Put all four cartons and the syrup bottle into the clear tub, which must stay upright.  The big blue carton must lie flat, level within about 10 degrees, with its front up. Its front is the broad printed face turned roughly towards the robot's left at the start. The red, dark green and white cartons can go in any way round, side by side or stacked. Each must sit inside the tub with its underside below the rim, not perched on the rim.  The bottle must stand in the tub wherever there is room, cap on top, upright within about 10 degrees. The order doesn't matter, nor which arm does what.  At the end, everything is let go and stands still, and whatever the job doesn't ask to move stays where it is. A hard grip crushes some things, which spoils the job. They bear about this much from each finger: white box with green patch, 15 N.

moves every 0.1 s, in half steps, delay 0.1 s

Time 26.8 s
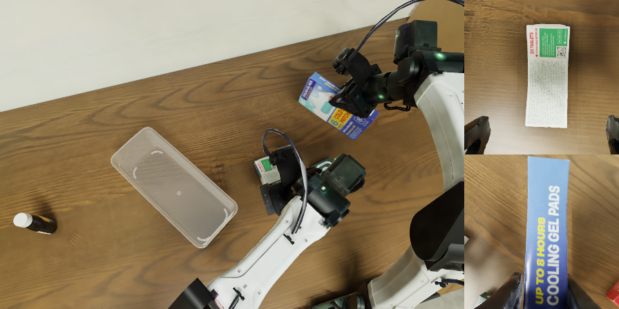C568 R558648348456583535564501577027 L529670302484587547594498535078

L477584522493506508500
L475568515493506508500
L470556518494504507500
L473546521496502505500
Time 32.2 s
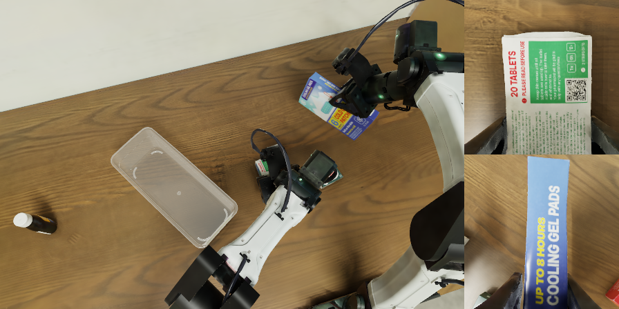C568 R558648348456583535564501577027 L524690310482588545595503531050

L503374526514496487500
L476354539517488486500
L445352544516482488500
L421386548508478494500
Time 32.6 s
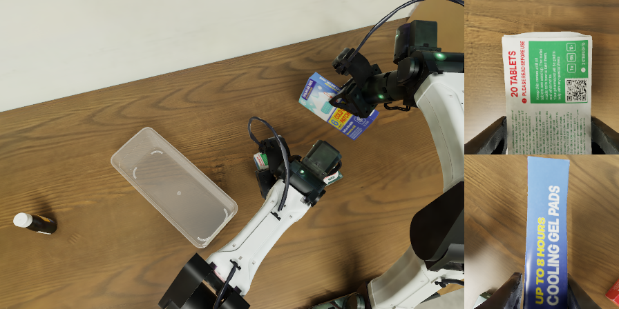C568 R558648348456583535564501577027 L521674313482587546594501535050

L417418547505476497500
L439450536502482499500
L443454529502482499500
L439452524502482501500
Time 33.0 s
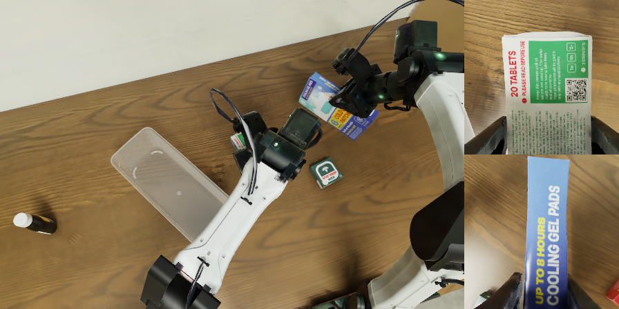C568 R558648348456583535564501577027 L508661318478587544589500545050

L427438520507480498500
L422426519510480495500
L415440504507480498500
L415436498509480497500
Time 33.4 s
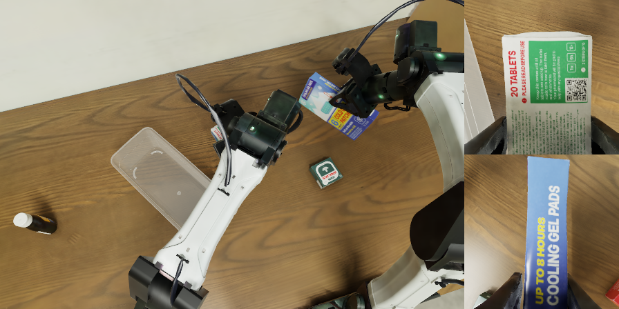C568 R558648348457583535564501577027 L497655320474587541585500552050

L414444487509480497500
L415462485507480498500
L414482481504482499500
L417492478504482499500
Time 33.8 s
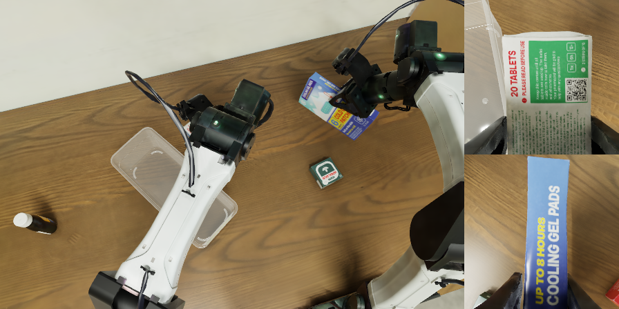C568 R558648348457583535564501577027 L482649318471587540579498562050

L417496471504484501500
L419496472504484499500
L421496470504484499500
L428496475504486501500
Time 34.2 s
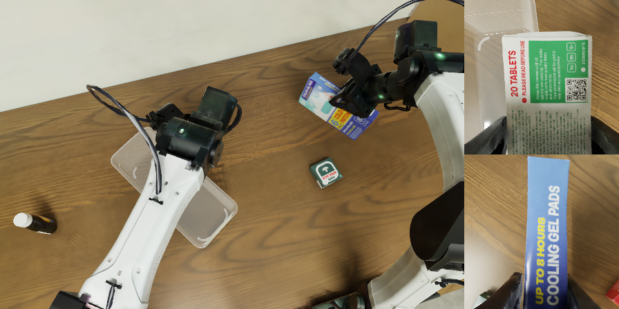C568 R558648348457583535564501577027 L469650314467587537573498568050

L444496479504490501500
L458504486502492501500
L468508488
L471512491499496502500
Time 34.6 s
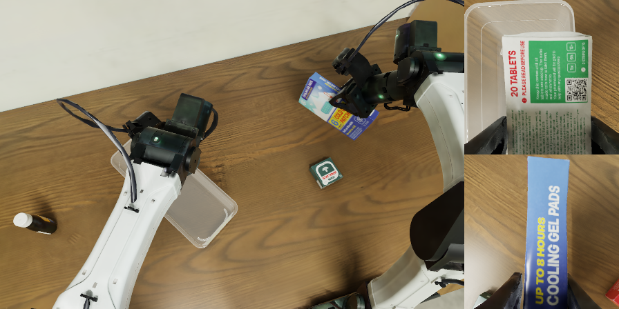C568 R558648348457583535564501577027 L461652311465587535569498572050

L476508491
L479504494499498502500
L481502494
L482500497499498502500
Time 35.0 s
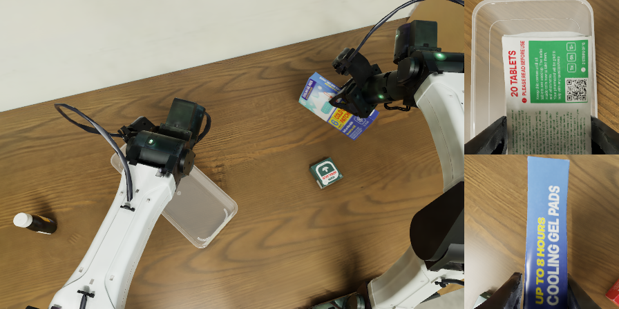C568 R558648348457583535564501577027 L458655310464587533568500574050

L481502494
L483502495
L485502494
L490496497
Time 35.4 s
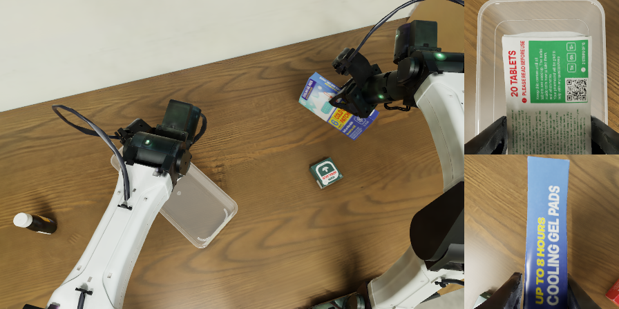C568 R558648348457583535564501577027 L456657309463588531567501575050

L494490500
L494488500
L494488500
L494488500
L496490501
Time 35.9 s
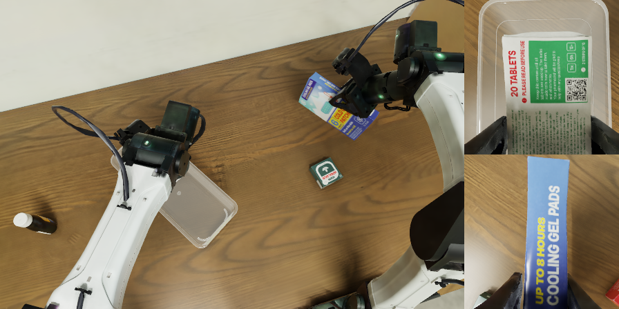C568 R558648348457583535564501577027 L456656309463587532567501574050

L496496499
hold
hold
hold
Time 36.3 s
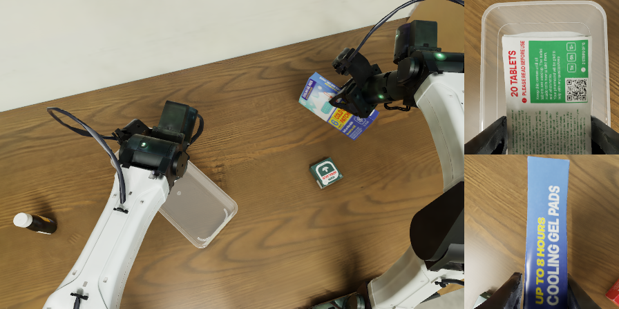C568 R558648348457583535564501577027 L456656309463587533567501574050

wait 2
L498516499
L498530499502498501500
L497556497
L497574495496498501500
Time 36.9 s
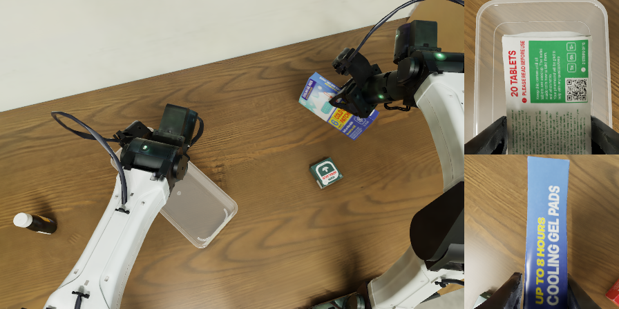C568 R558648348457583535564501577027 L456660310464587534567499574050

L495582494
L497584495
L498592493493498502500
L498594491491498502500
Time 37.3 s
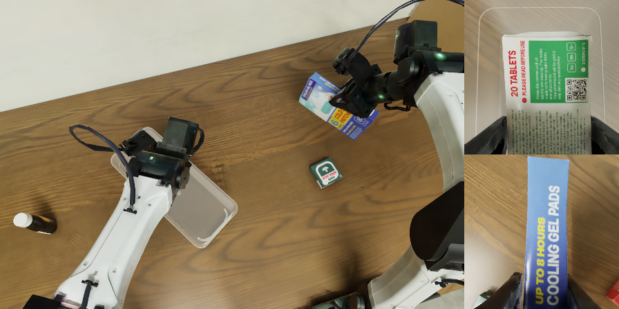C568 R558648348457583535564501577027 L455669310464586537567496574050

L497584491489498503500
L497578489489498503500
L498570493491498503500
L498566491489498503500
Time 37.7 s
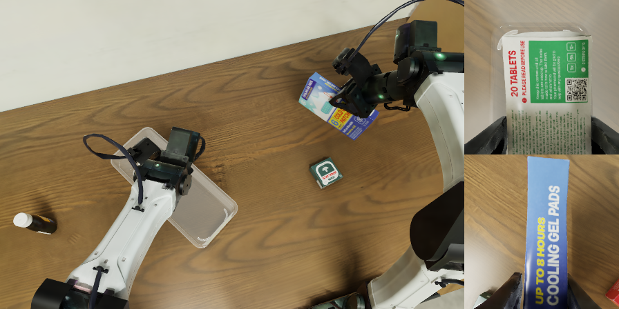C568 R558648348457583535564501577027 L455677310464586537567496574050

L498560491489498503500
L498556491491498503500
L498554491491498502500
L498554491491498503500
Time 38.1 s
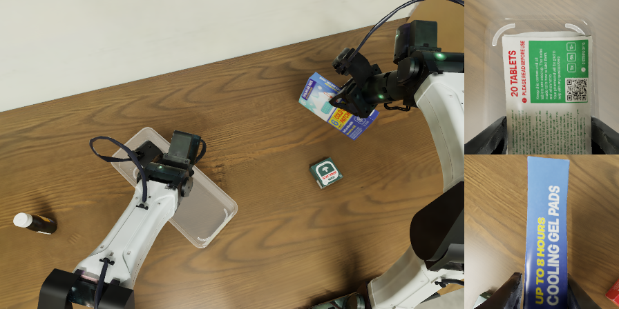C568 R558648348457583535564501577027 L455681310464586536567497574050

L498556491491498503500
L498556491491498503500
L497550489489498503500
L497544489491498503500
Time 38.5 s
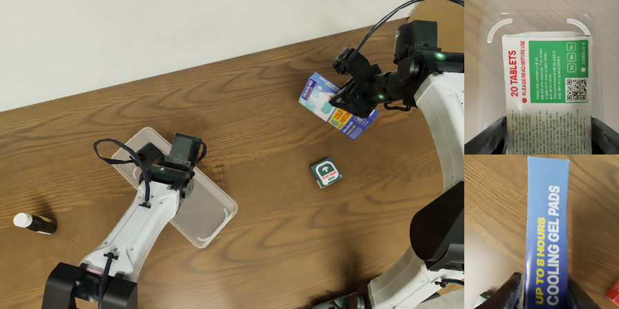C568 R558648348457583535564501577027 L455683310464586536567497574049

L499538489491498502500
L499536489491498502500
L498534491491498502500
L498534491491498502500
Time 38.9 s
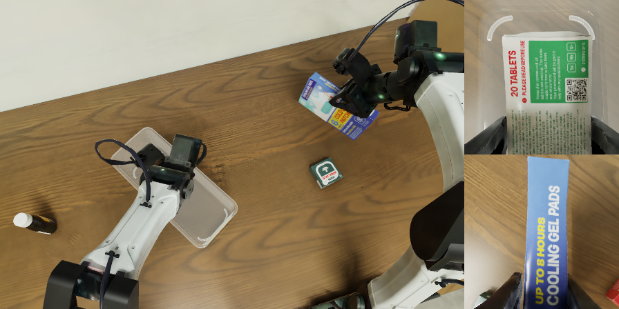C568 R558648348457583535564501577027 L455685310464586536567497574049

L498530491493498502500
L499518496
L501506498
hold
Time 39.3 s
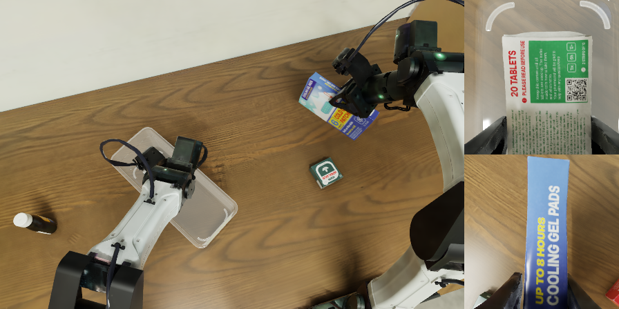C568 R558648348457583535564501577027 L455688309463587533567500574049

hold
hold
hold
hold
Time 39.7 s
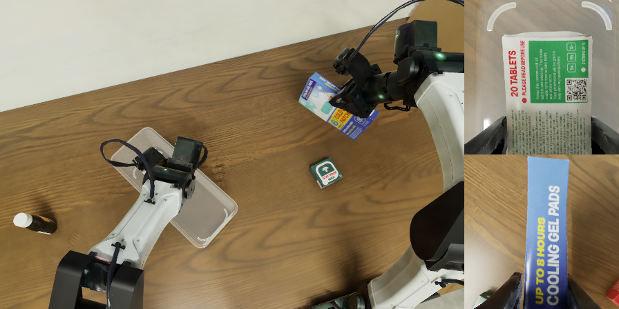C568 R558648348457583535564501577027 L455688308463587532566500575049

L502500501500502500511
L502500501500502500511
L502500501500502500507
hold
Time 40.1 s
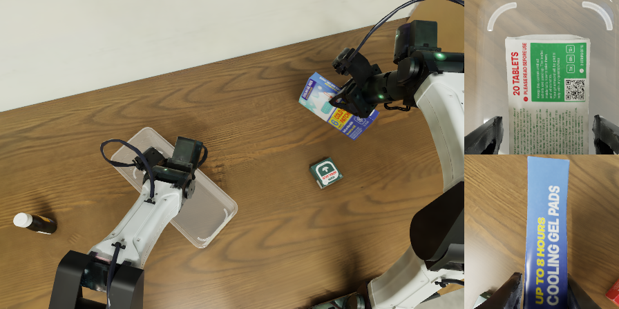C568 R558648348457583535564501577027 L455688308463587532566500575060

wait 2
L503470505504500499500
L503442511509500498500
L505416518514500496500
L506394523516500496500
L507376525518500495500
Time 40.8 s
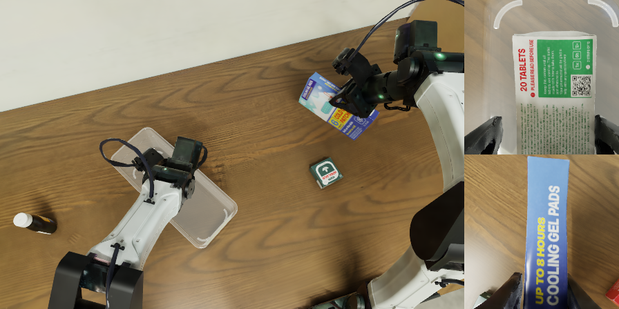C568 R558648348457583535564501577027 L454685307462587531566502575060

L506368523518500495500
L506368516516500496500
L504378514516500496500
R479494502496502507490 L511378512514506502500
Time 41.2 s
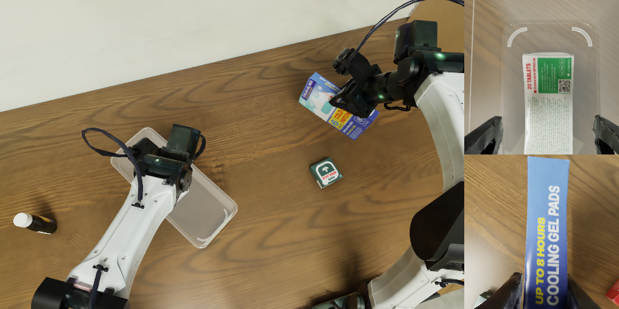C568 R558648348457583535564501577027 L455673308463587532566501575060

R457486504494506513490 L515376505510514507500
R452484507494506515490 L515386505510514507500
R431476509491508522490 L523394499508524515500
R416470511487510530490 L523402492505530524500
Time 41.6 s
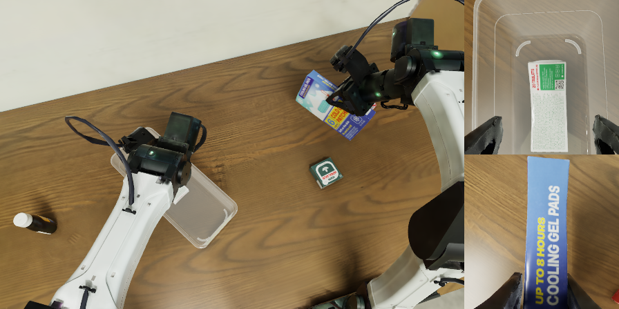C568 R554646349454582535567506574027 L456660308461586533570504571060

R403468509483514535490 L523414484501536532500
R398468507481514536490 L520418481498538535500
R398470505479516537490 L517418478497540537500
R398470505479516537490 L514418479497540537500
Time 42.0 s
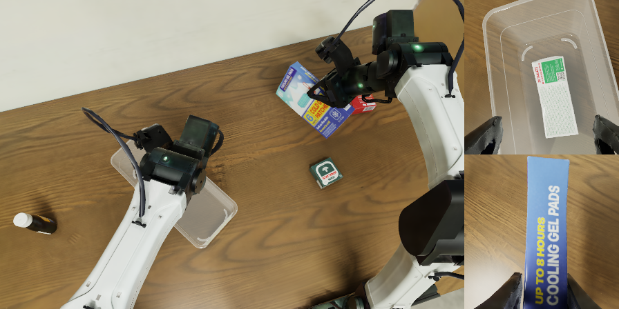C568 R541642350445577532570521569027 L460654304454580537580520556060

R399472502477516537490 L515420477497540537500
R398472499474514538490 L514424475495538538500
R398482493470514537490 L513428470493538539500
R397490488466512536490 L513432470493538539500
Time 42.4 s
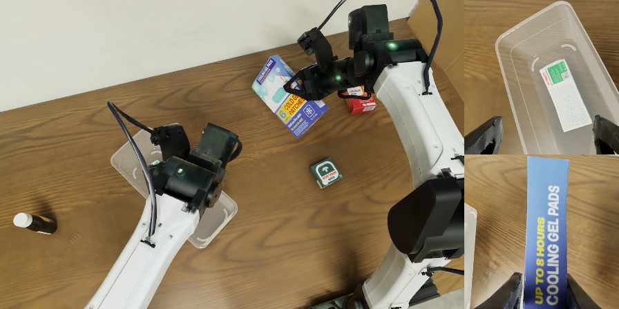C568 R527639351435570529570539560027 L464646302448573544584537539060

R397494482465512535490 L511432470493538539500
R398496478463510535490 L511430470493538539500
R400496471461508534490 L509430469493538539500
R402506465457506533490 L511432470493540539500
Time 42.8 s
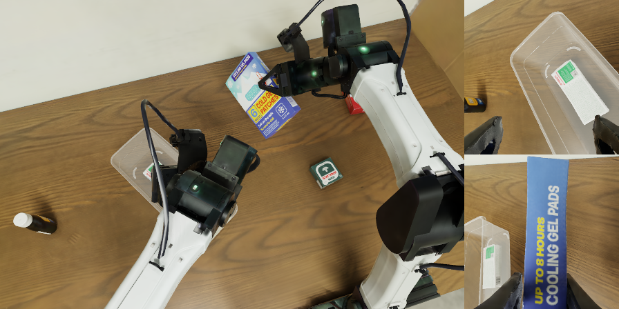C568 R512637350426563524565557550027 L467640299444565551582554520060

R404512459454504530490 L511434470493538539500
R405518453450504527490 L513434470493538539500
R406518449448502526490 L514434473493538539500
R408518446447500524490 L514432473493538539500
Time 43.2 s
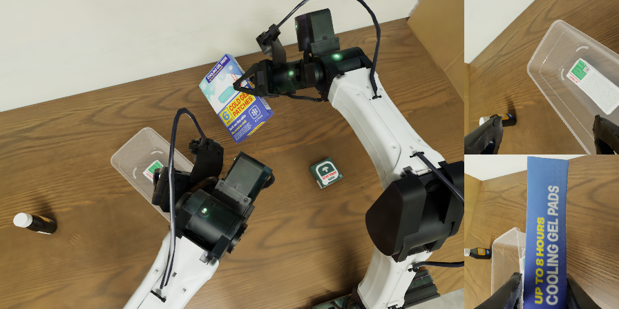C568 R498636347418555517557573537027 L470634295443558558571570500060

R411518442446498521490 L512432472493538538500
R414520439446498521490 L512434472493540538500
R417522436446496520490 L513440470493540539500
R420526431443494517490 L513448470492540541500
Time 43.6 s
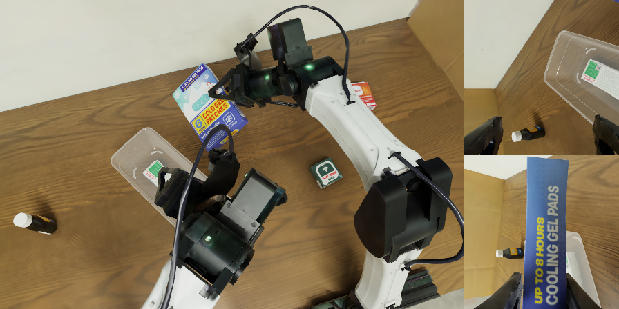C568 R485637340412548506548585521027 L473627292446550568556581484060

R425530430444492513490 L513490479488534540500
R429532431445492511490 L510528486484528539500
R448528443456494508490 L505534491485518531500
R449528441456492508490 L501514490490512520500
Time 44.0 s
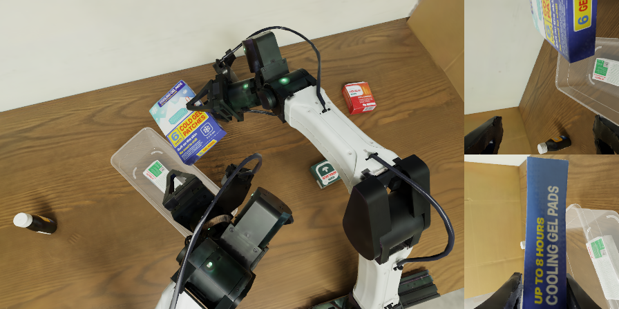C568 R475639333409542495542591505027 L475630290448545573539588473060

R447528439454492507490 L502494494497506510500
R456528445461492505490 L504490495
R459532442462490503490 L503490497
R461530447464490502490 L503490497
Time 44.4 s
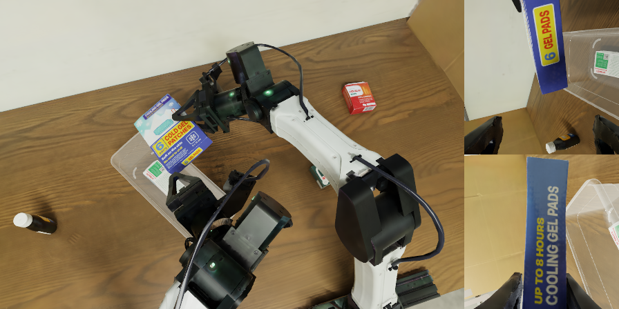C568 R467641327408536486537592490027 L475631290447544573533589469060

R463528449466492502490 L503490497
R469528451470492502490 L503490497
R474526455471492500490 L501490496
R476522462473492500490 L499490498
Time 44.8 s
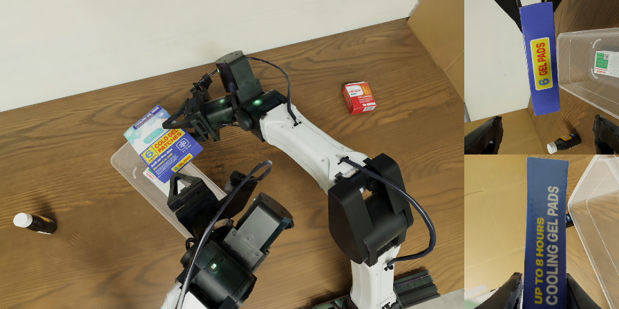C568 R463642322407532480536591481027 L476631289448544573532589468060

R477520466477492501490 L499492498
R479520467479494500490 L499492498
R481522465479494500490 L499492498
R481522465481494501490 L498494499
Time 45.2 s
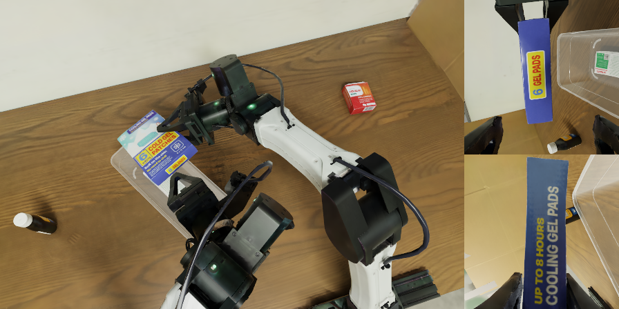C568 R460642321407529478534591475027 L475631289448544573532589469060

R482522468482492499490
R488522471484494497490
R491520474488494499490
R492516477492494500490
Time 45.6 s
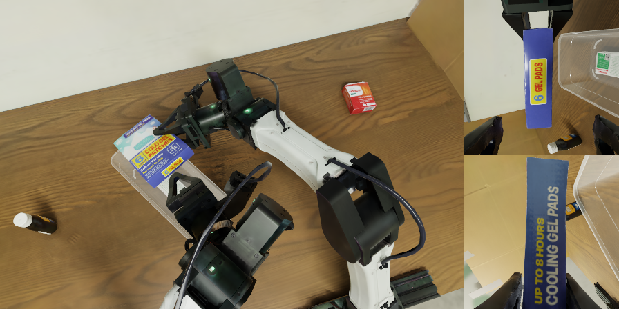C568 R458643320407527476534590471027 L475630289448544573532589469060

R494516477492494498490
R494518477494494498490
R494518479494494498490
R495516482494496498490
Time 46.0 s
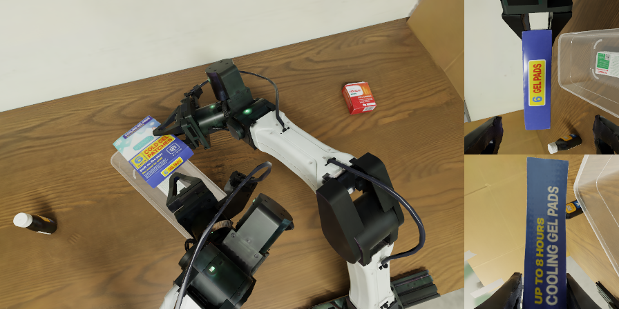C568 R458644318407527474534589470027 L475630289448544573532590469060

R497510489
R499504496
hold
hold
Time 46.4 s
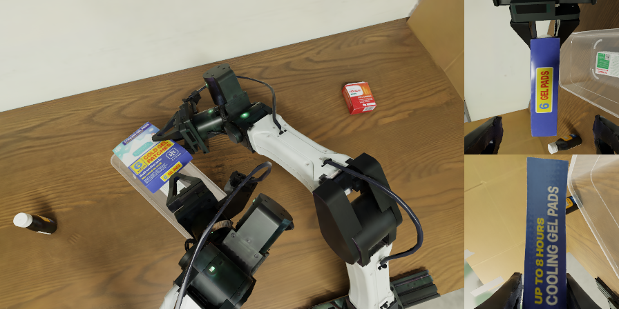C568 R458645317408527473535588469027 L475630289448544573532590469060

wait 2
L485502514503500497500
L468504530506498493500
L458520538
L458538536491502503500
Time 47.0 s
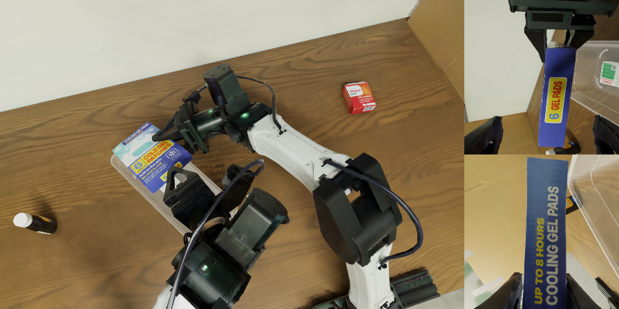C568 R458645317408527473535588469027 L474628293449541576536590476060

L472550531486506506500
L482550526484506506500
L487548523486506504500
L491548522487506502500
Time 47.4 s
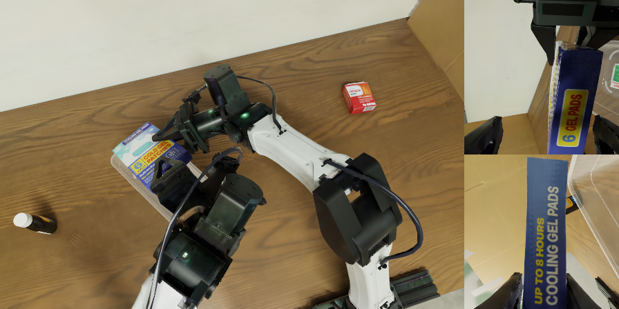C568 R458645317408527473535588469027 L469630298449541576536590476060

L489552522487504502500
R501498496 L487552521487502502500
R502496492 L486552521489502503500
R501492490497494503490 L485554523489500503500
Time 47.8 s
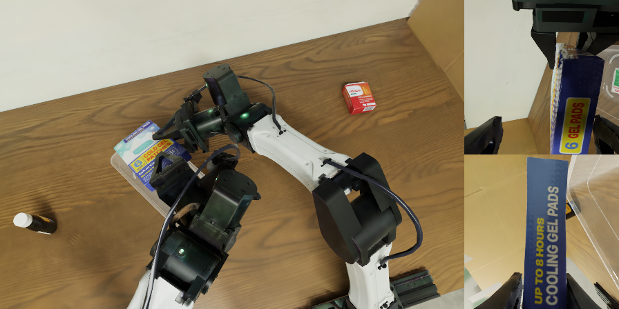C568 R458646318407529476536588469027 L468631300451541577535590474060

R500490485499492504490 L481554523489500503500
R499488483498492506490 L480552519489498503500
R497486480498490506490 L480550517489496503500
R497484476496488505490 L480548513489496503500
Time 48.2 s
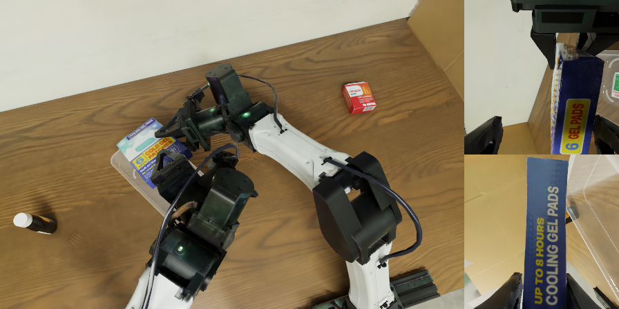C568 R458647320407530478536588469027 L469632301452541578535590474060

R497484476496488505490 L480546513489496503500
R497482476498488506490 L480546513489496503500
R495480476498488508490 L480544513489494501500
R495480476498488508490 L480544513491494502500
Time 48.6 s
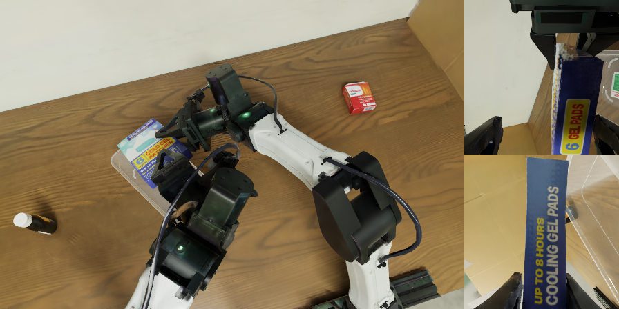C568 R458648320407530478536588468027 L469632301453542578534590473060

R495480476498488508490 L480544513491494502500
R497480476498488506490 L480544513491494502500
R495478474498488508490 L481542509491494502500
R496474472498486508490 L483538509491496502500
R496472472497486510490 L483536509491496502500
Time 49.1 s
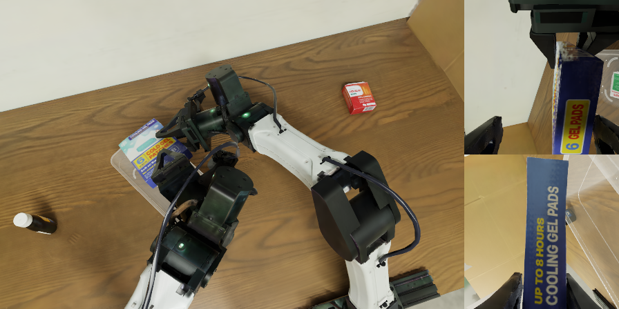C568 R458649321407531479537587468027 L468633302452542577534590472060

R496472472497486510490 L483536508491496502500
R496472472497486510490 L483536508491494502500
R496472472497486510490 L483536508493494502500
R496472472497486510490 L483536508493496502500
R496472472497486510490 L483536508493496502500
R496472472497486510490 L483536508491494502500
R496472470497486510490 L483536508491494502500
R496472470497486510490 L483534508491494502500
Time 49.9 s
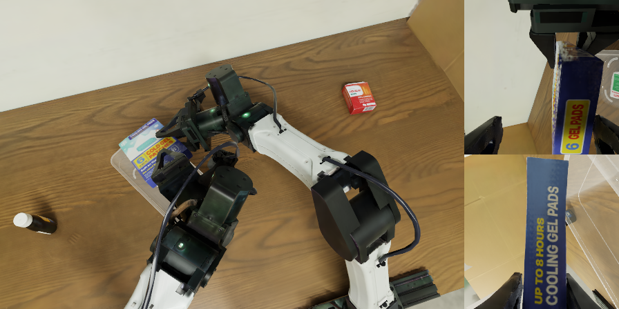C568 R458649321407531479537587468027 L468633302452542577534590472060

R496472470498486508490 L483534508493494502500
R496472470498486508490 L483534508494494500500
R496470470497486510490 L483534508494494500500
R495470469497486510490 L483532508494494500500
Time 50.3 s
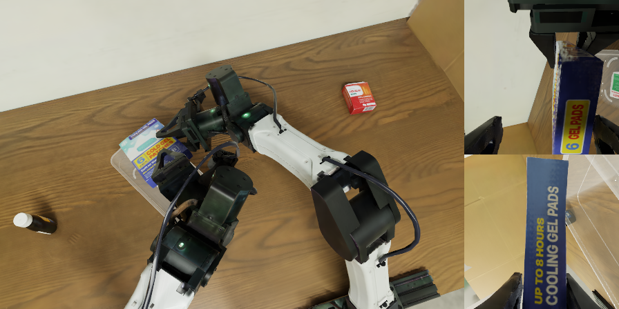C568 R458649321407531479537587468027 L468633302452542577534590472060

R496470470497486510490 L481534507494494500500
R496470470497486510490 L481532507494494500500
R495470469497486510490 L483534508494494500460
R496470470497486510490 L483534508494494500460
R496472470498484508490 L477526506495492503460
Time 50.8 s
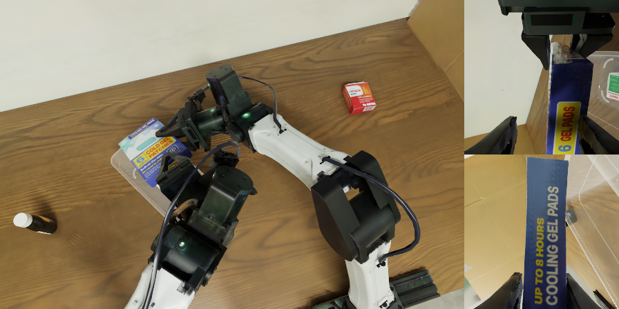C568 R458649321407531480536587467027 L469636302454544577534589469022

R497472468500484508490 L474516505499490504478
R495470467503482511490 L472514504499490504495
R494466471505482512490 L472514504499488504500
R494466471505484512490 L472514504499488504500
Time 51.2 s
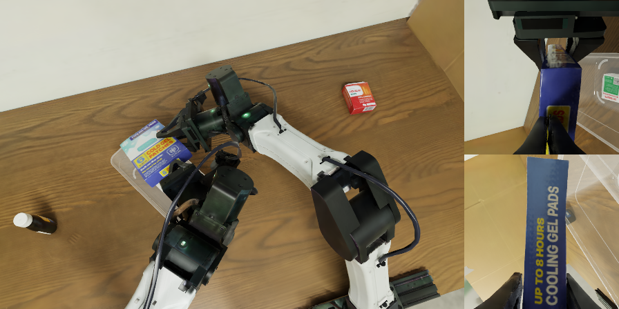C568 R459650321408532479538586464027 L470636302455545577534588468000

R494466471505484512490 L472514504499488504500
R494466471505484512490 L471514506499488504500
R494466471505484512490 L471512506499488504500
R494466471505484512490 L472512504499488504500
R494466471505482512490 L472514504499488504500
R494466471505484512490 L471514506499488504500
R494466471505484512490 L471514506499488504500
R494466471505484512490 L471512506499488504500
R494466471505484512490 L471512506499488504500
R494466471505484512490 L471514506499488504500
R494466471505484512490 L471512506499488504500
R494466471505484512490 L471512506499488504500
R494466471505484512490 L471512506499488504500
R494466471505484512490 L471512506501488504500
R494466471505484512490 L482484490506490500540
R494466471505484512490 L493454475511490497540
R495464474502484513490 L501456467510492495540
R499468489502492509490 L512470466506496495540
R504476507505500504490 L517482472504496495537
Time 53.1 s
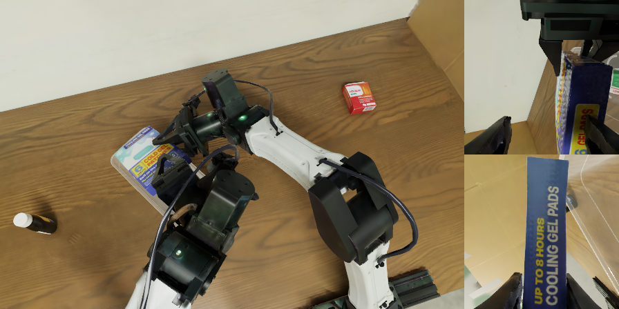C568 R457648315409526469536587467027 L469630299452542577536589473067

R504482516506506500490 L518488474503498497518
R501486523509510498490 L517492486503498497500
R498490529511514497490 L519496493
R498494527509514497490 L516500496502500499500
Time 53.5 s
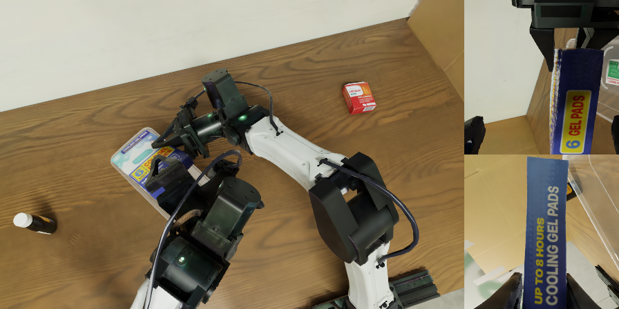C568 R457645313409524466535588468027 L469631296451544575535589471085

R497500524507512496490 L515506498500500500500
R498506520506510495490 L515512498
R499508516504508495490 L515516498497500503500
R501510511501506496490 L516516496
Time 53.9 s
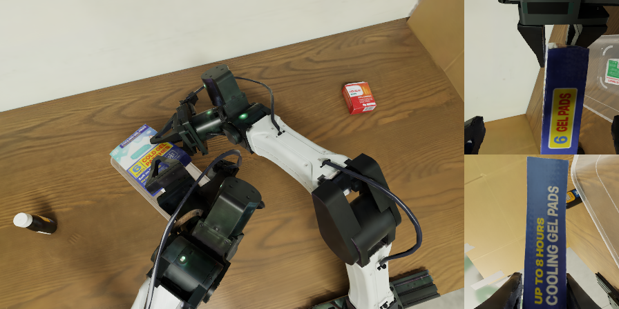C568 R457645315408526471535589470027 L469631296450544575535589471085

R502508507 L516512496
R503506503 L516508496
R502504501 L516506496
R502504499 L516506496
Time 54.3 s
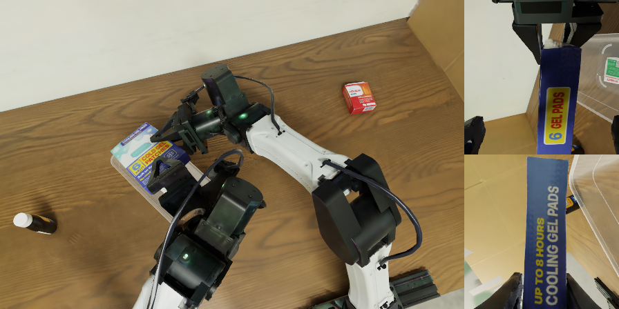C568 R457645316408527472535589470027 L469632296449544574535589471085

R502504499 L516506496
R502504499 L515506498
R502504499 L511504499
R501504498 L506500500
R501504498
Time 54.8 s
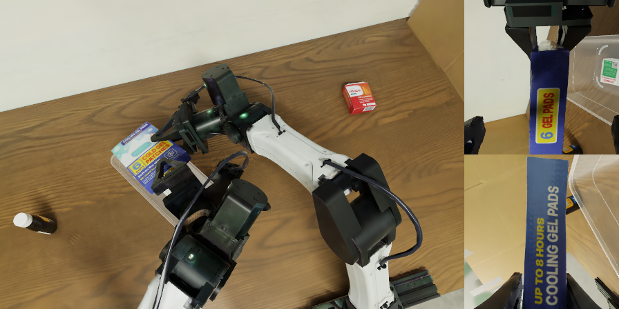C568 R457645316408527473535588469027 L470633295450544574534589470085

R501504496
R501504496
R501504496
R501504496
